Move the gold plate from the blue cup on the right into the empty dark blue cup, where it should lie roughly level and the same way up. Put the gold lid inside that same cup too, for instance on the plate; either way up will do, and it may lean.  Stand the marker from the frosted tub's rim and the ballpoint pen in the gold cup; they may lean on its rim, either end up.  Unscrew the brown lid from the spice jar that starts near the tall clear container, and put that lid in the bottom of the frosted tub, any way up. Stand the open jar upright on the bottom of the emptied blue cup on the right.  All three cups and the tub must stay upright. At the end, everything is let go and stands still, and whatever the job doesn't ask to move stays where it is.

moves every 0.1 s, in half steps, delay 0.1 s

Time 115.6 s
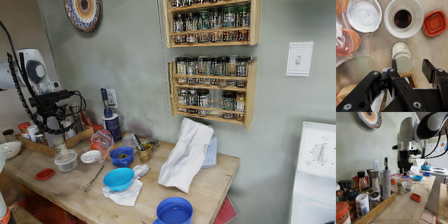C521 R363596471502600502421503439046e378472366

R486520520496500505500
R490516513
R491512509
R491510509
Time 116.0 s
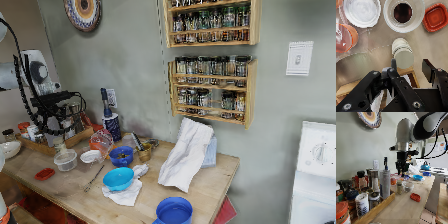C521 R363598472501600501421501439046e380473370

R492510507
R493508506
R498506504
hold
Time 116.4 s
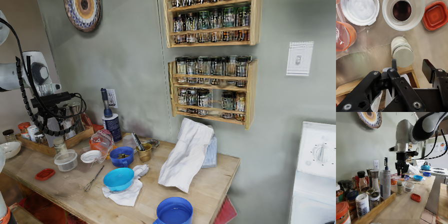C521 R361599473500600500421500439046e380473372

hold
hold
hold
hold
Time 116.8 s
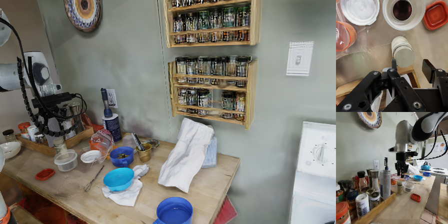C521 R362599474500600500421500439046e381473372

hold
R499518502500500500516
R500538504500500500516
R497550505500500500514
R496556509502502501505
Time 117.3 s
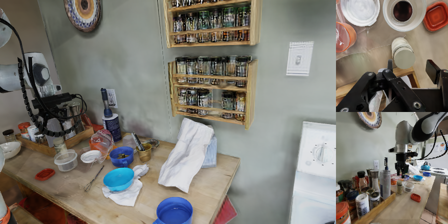C521 R362603473501600498421500438062e381474375

R495556511
R495554511
R496550509
R496546509
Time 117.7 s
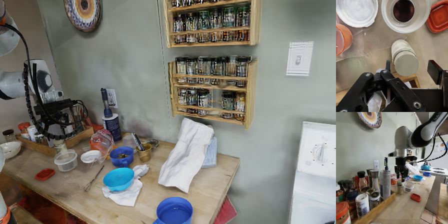C521 R361609473501600498421499439062e383476379

R498534508
R499522506
R499514506
R499508506
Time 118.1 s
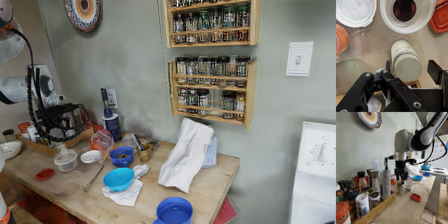C521 R361612474501600497421499439062e384477382

R499506506
R499506506
R499508502
R498508499
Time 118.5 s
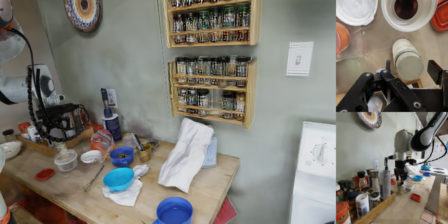C521 R361612475500600499421500439062e384477382

R500506496
hold
hold
hold
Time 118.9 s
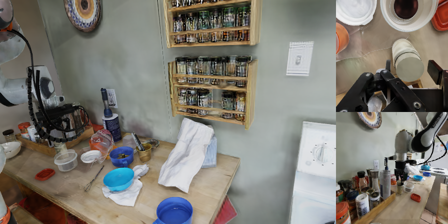C521 R361614474500600500421500439062e384477382

hold
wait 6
R500496500500500500460
R500496500500500500460
R500496500500500500460
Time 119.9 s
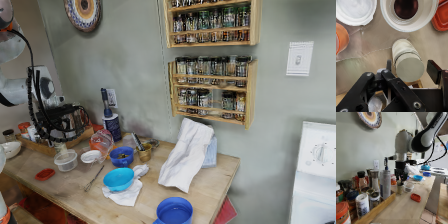C521 R361614474500600500421500439051e384477382

R500496500500500500460
R500498500500500500460
R500498500500500500460
R500468500500500500460
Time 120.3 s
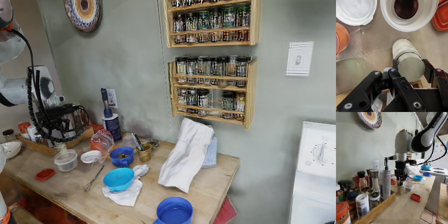C521 R361613474500600500421500439044e384477381

R500438500
R503388497
R503350488
R536352461497506503490
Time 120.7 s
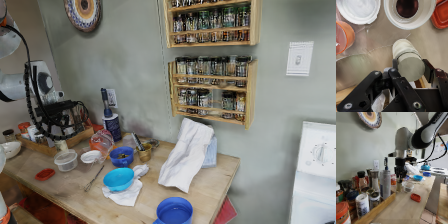C521 R362603476501600501420502440044e381475375

R569370433497516503490
R604420403497524503490
R627464383497530503490
R634492372497532503490
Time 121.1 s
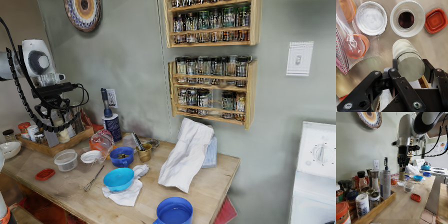C521 R375587468502600502413502450044e377470358

R633502370496534505490
R629502373497534505490
R628498376497532505490
R625496377500532504490
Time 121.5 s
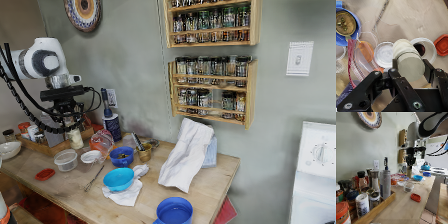C521 R398588450502600500405502468044e373470345

R622496380500532504490
R621496382500534504490
R623496383500534504490
R624496383498532504490
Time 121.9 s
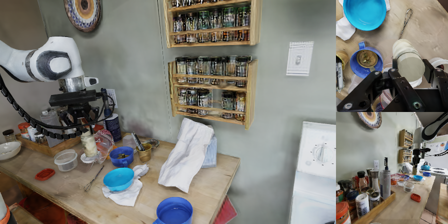C521 R418588434501600501401501488044e370471336

R629496383498532504490
R629496383497530503490
R631496384497530503490
R630498386497530503490
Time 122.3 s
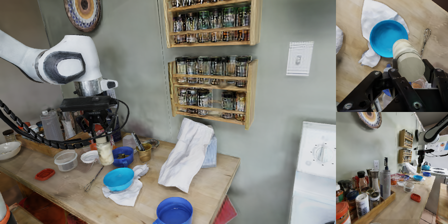C521 R439588417501600502400501507044e368471333

R632498387497532503490
R634500390497532503490
R639500395497532503490
R646502398497532503490
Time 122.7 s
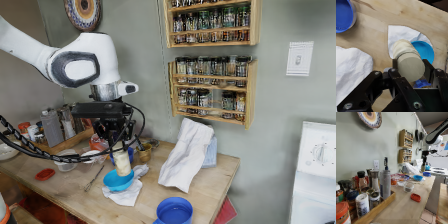C521 R457587399501600502404501527044e369471334

R652506401496530505490
R658508401496530505490
R663510401494532504490
R649532412494528504490
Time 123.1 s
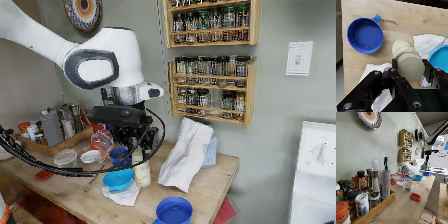C521 R477586383501600503411499545044e377470338

R635552423495524502490
R595566451495512502490
R565572475496504505490
R538554493
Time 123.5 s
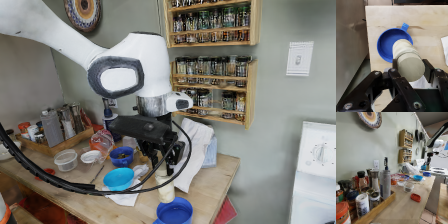C521 R491592373501600500416501554044e388470344

R527532504
R523514506
R521504507
R518502508
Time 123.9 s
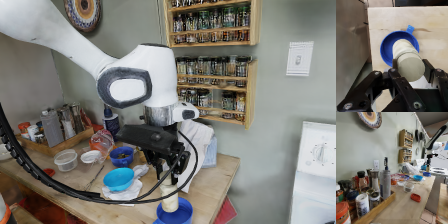C521 R492596373500600499416501555044e393470347

R516504508
R514506504
R510508502
R507506499
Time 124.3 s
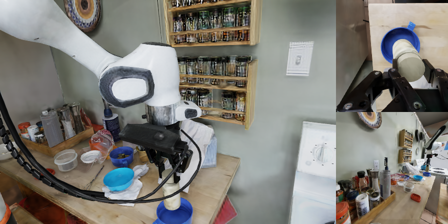C521 R494596374500600500416499553044e394470347

R503504499
hold
hold
R498496499
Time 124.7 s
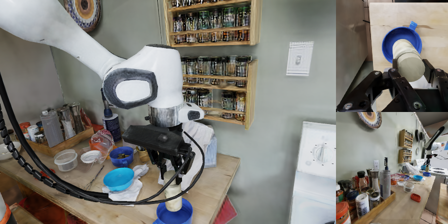C521 R494597373499600500415499553044e396470348

R497496501
R497496501
R496496500
R496496500
R496498500
R496496500
R497520501
R499544502
R499566502
R500584500
R501580498
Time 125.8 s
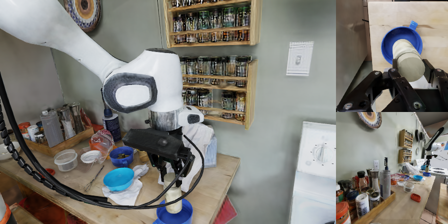C521 R494602374499600501416499554044e398471350

R503570499
R504554500
R504544502
R504532502
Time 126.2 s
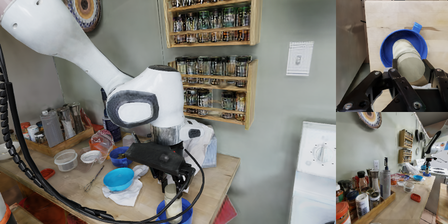C521 R494610373499600500416499554044e403472353

R501522503
R501516503
R501512503
R501512503
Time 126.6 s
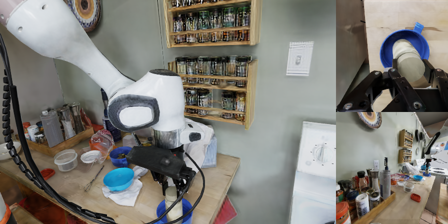C521 R494611373499600500416499554044e404473353

R501512503
R499512502
R499510502
R499506502
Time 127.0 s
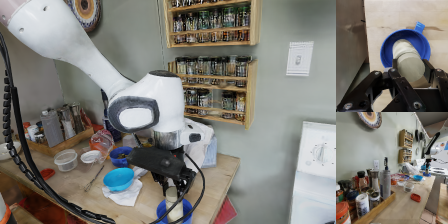C521 R494612373499600500416499554044e405473354

hold
hold
hold
hold
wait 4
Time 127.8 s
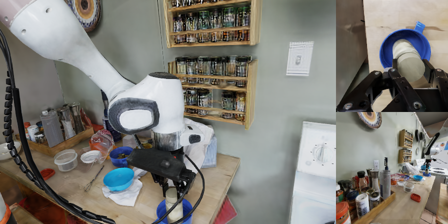C521 R494613374499600500416499554044e405473354

R500498500501500498521
R500498500501500498521
R498498499500500500521
R496498500500500500514
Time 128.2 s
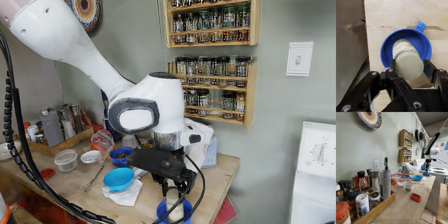C521 R495613374500600500416500554058e405473354

R496472500500500500505
R496444500
R495410497
R491384496
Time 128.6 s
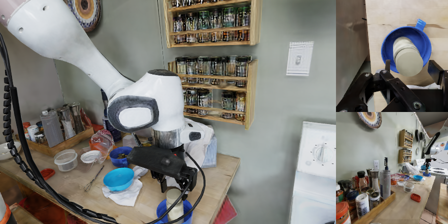C521 R495609375501600502415500553064e402472352

R491388491
R492402490495502502500
R491438487494504504500
R491468485491504505500
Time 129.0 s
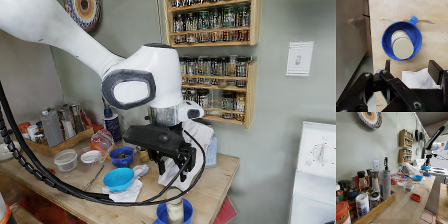C521 R495594376502600504415499552064e394470347

R494488484491504505500
R497498483489504504500
R499498484489504504500
R498498486491504505500
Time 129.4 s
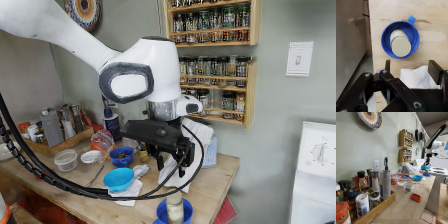C521 R494593375501600503415499553064e392470346

R499496488492502503500
R503496493
R503498497
hold
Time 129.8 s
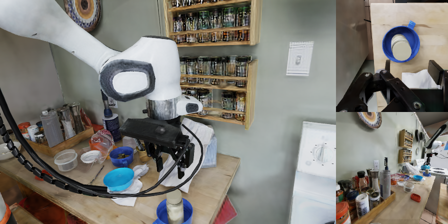C521 R494592373500600500416500554064e392470346

hold
hold
hold
hold
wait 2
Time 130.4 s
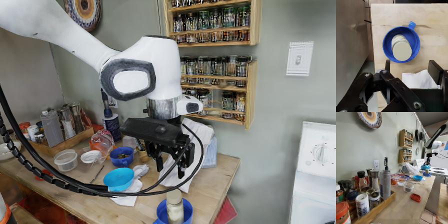C521 R494592374500600500416500554064e392470346

hold
hold
hold
hold
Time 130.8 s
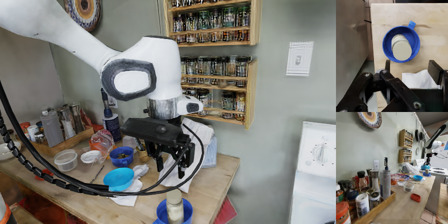C521 R494592374500600499415500553064e393470347

hold
hold
hold
hold
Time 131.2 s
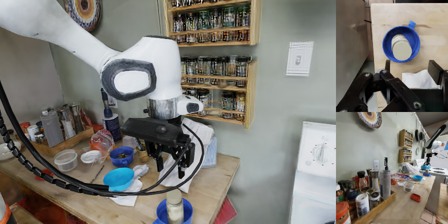C521 R494592374500600499415500553064e393470347

hold
hold
hold
hold
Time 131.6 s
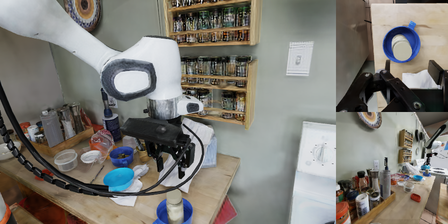C521 R494592374500600499416500554064e393470347

done
